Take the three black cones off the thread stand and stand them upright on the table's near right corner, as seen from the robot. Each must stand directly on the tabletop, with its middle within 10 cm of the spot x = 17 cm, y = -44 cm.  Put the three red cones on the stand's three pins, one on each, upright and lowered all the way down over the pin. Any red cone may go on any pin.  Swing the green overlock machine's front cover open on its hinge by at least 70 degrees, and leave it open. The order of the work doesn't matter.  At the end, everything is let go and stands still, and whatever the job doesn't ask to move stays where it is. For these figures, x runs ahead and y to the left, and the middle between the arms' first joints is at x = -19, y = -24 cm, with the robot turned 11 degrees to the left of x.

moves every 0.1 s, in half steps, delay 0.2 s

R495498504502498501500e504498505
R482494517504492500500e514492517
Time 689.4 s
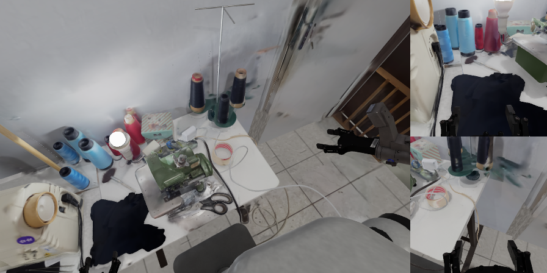C557 R602644340441558556569500572070e638635229 L423675257482526595598499519071e493630143

R462490532506486501500e527484535
R442484544510480503500e536474551
R423482554513474505500e541466568
R407482559513472505500e542458582
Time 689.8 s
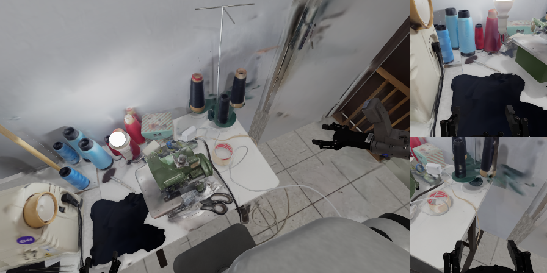C557 R596641345437555555564498577070e641633234 L423675257482526595598499519071e493630143

R395482559511474508500e540450594
R385486556509474509500e533442602
R382494554506478510500e524438611
R381500552503482511500e513434614
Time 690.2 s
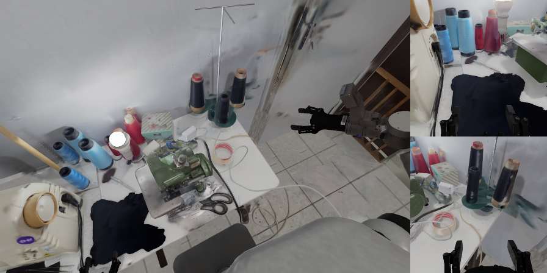C557 R577636357424545547550493587070e649624251 L423675257482526595598499519071e493630143

R387510546499486511500e501434612
R397518544495490509500e489436608
R406524543494496506500e480438600
R421528541495500504500e472444589
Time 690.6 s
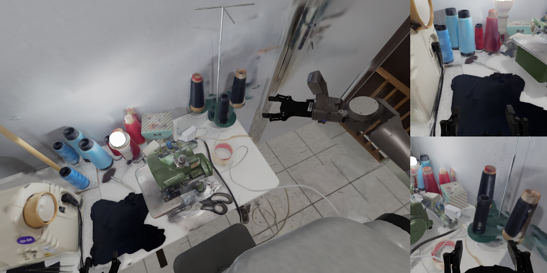C557 R550635370415535539540496591070e650610275 L423675257482526595598499519071e493630143

R436532534495502502500e471452575
R453534529496504500500e472462560
R466526520496504498500e476474544
R482518513e484482525
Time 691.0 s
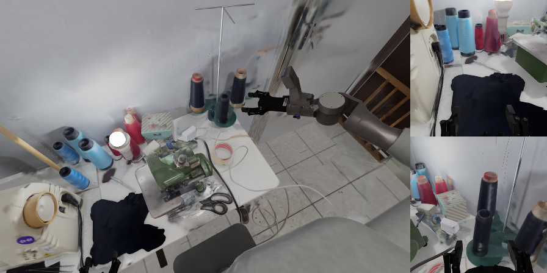C557 R538639377414533540542499591070e646601289 L423675257482526595598499519071e493630143

R492500507e494492511
hold
hold
hold
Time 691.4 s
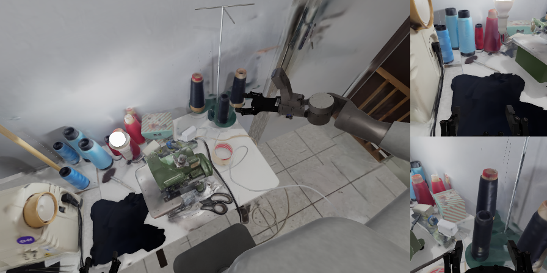C557 R534642379415534540543500590070e643598295 L423675257482526595598499519071e493630143

hold
R490504506
R481508510
R475512509
R476516510
R476516510
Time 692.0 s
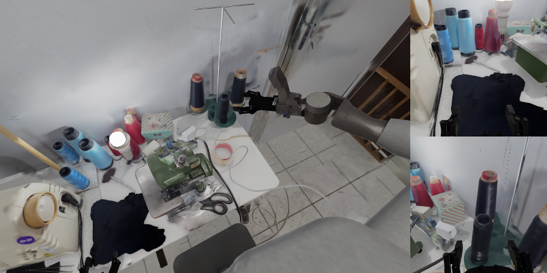C557 R532642381415534541544500590070e641596298 L423675257482526595598499519071e493630143

R476516510
R483512507
R483514507
R479514509
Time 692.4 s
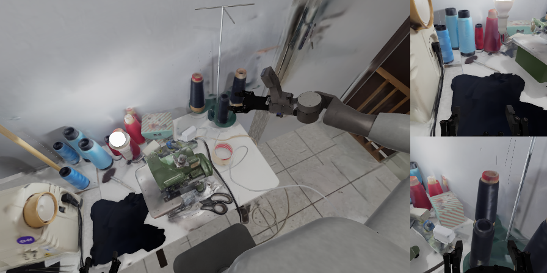C557 R527644383415534541543500590070e637594303 L423675257482526595598499519071e493630143

R475516509
R474514511
R475512512
R475512512
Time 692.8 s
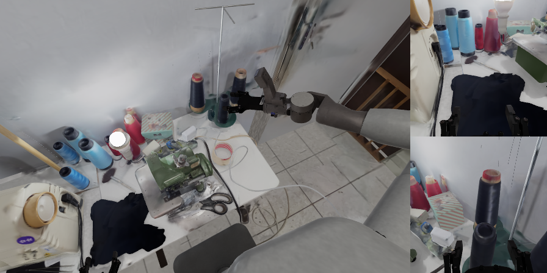C557 R523646385415534541544500590070e633592307 L423675257482526595598499519071e493630143

R483508507
R493504501500500500460
R497500501499500502460
R500500500499500502465
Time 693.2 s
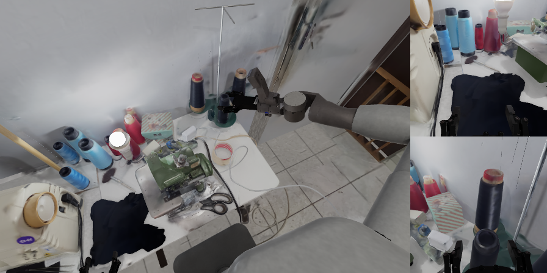C557 R519648387415535541543500590064e629591311 L423675257482526595598499519071e493630143

R500500500500498500482
R498500499500498500482
R498500499500500500482
R499456497
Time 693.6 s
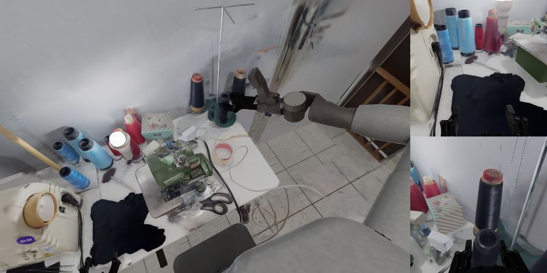C557 R519648387415534541543500590041e629591311 L423675257482526595598499519071e493630143

R499414497
R516386495
R533394486
R525436491
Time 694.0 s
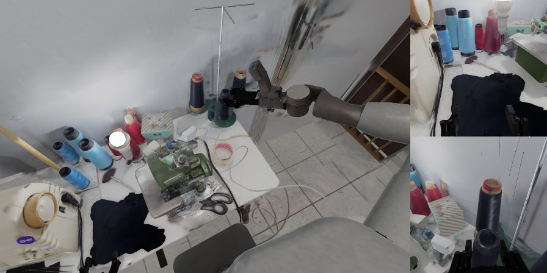C557 R520639386416536540543501590041e632590308 L423675257482526595598499519071e493630143

R505470498
hold
hold
hold
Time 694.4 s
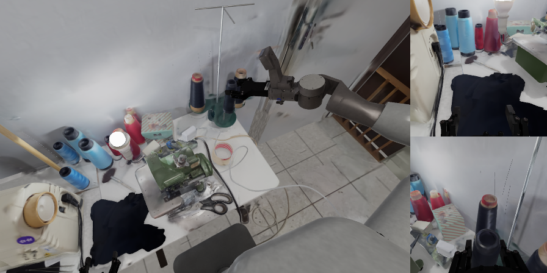C557 R523629385415534541544500590041e637591303 L423675257482526595598499519071e493630143

R506504494503498499490e505502496
R519520478504492497490e513508484
R535542457502484496490e525518470
R548564433502476496490e534528459
R550582404501470498490e537538449
R542594377498464499490e534550446
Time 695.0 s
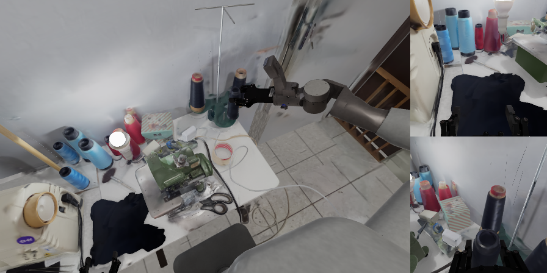C557 R529637376412536531532496595041e641595297 L423675257482526595598499519071e493630143

R530594352496458500490e530558445
R521596336493454501490e521562448
R508584334494454503490e514566453
R494556347496456507490e507564463
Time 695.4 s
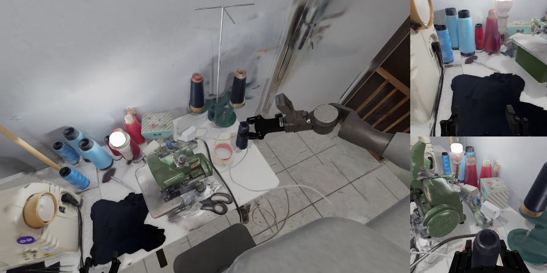C557 R536654350408538506505497600041e646603289 L423675257482526595598499519071e493630143

R493538378496466507490e501548473
R495520429499480506490e499530486
R497506471498492504490e498512495
R498498495
